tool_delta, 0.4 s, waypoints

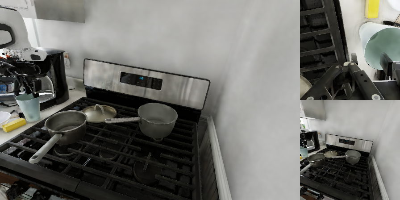R -516 327 626, -6 99 12, -92 -10 38, 42. Camera 486, 5 43 90, 99 -11 0

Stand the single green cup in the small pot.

R498500546500501500499
